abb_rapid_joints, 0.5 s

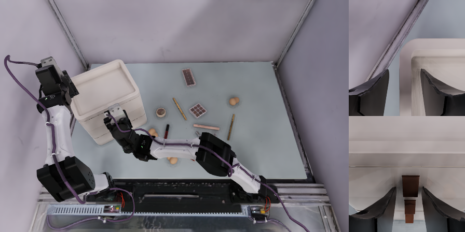R joints 75 132 104 21 44 5, 274 279 195, 85 51 -7, 51 -86 -1, 36. L joints 22 76 75 -30 -8 -4, 353 476 271, 74 44 -51, 51 -86 0, 44. Camera -175 7 949, 51 3 -86, 1 -100 -2
T_ROB_R: MoveAbsJ [75.5,132.3,104.2,21.3,44.1,5.2], vmax, fine, tool0;
T_ROB_R: g_MoveTo 35.9;
T_ROB_L: MoveAbsJ [22.4,76.3,74.7,-29.9,-7.7,-3.7], vmax, fine, tool0;
T_ROB_L: g_MoveTo 43.9;

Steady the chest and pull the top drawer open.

T_ROB_R: MoveAbsJ [75.4,132.3,104.7,21.0,44.1,4.7], vmax, fine, tool0;
T_ROB_R: g_MoveTo 35.2;
